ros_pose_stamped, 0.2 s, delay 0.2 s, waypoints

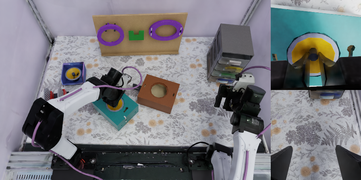R 228 -360 201, 82 -11 -56, -14 -99 -1, 79. L 263 131 80, 31 -23 -92, -57 -82 2, 16. Camera -173 12 972, 50 2 -87, 1 -100 -2
right_pose: {position: {x: 0.2281, y: -0.3605, z: 0.2015}, orientation: {x: 0.880, y: -0.061, z: 0.469, w: 0.029}}
right_gripper: {position: 0.0794}
left_pose: {position: {x: 0.2628, y: 0.1307, z: 0.0801}, orientation: {x: 0.936, y: -0.292, z: 0.184, w: 0.066}}
left_gripper: {position: 0.0163}

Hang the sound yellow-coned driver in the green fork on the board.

right_pose: {position: {x: 0.2282, y: -0.3603, z: 0.2017}, orientation: {x: 0.880, y: -0.060, z: 0.470, w: 0.032}}
right_gripper: {position: 0.0797}
left_pose: {position: {x: 0.2621, y: 0.1318, z: 0.1585}, orientation: {x: 0.936, y: -0.292, z: 0.185, w: 0.064}}
left_gripper: {position: 0.0000}
